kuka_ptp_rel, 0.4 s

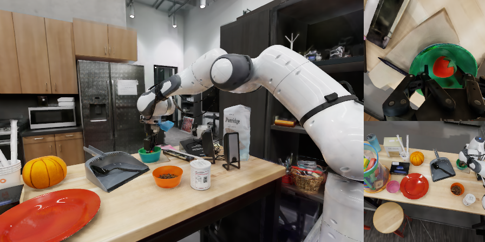R joints 0 46 4 -72 2 123 -37, 772 52 39, 8 7 -99, -63 78 0, 56. Camera -28 519 344, 75 -65 -15, -65 -76 -1

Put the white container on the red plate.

PTP_REL {A1 -0.15, A2 -2.17, A3 0.05, A4 -0.33, A5 0.09, A6 -1.88, A7 0.11}
GRIP(55.5)
